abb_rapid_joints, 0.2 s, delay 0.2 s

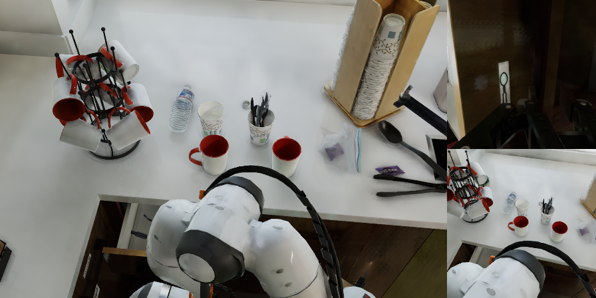R joints -3 40 20 -134 -105 121 77, 471 14 -120, 42 -62 -66, -36 55 -75, 31. Camera 19 321 1245, 37 -47 -80, -78 -62 0
MoveAbsJ [-3.0,40.5,19.8,-134.0,-104.9,121.3,76.6], vmax, fine, tool0;
g_MoveTo 31.2;

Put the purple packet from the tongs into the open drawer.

MoveAbsJ [-4.0,29.4,24.6,-141.8,-95.9,123.0,71.9], vmax, fine, tool0;
g_MoveTo 52.6;
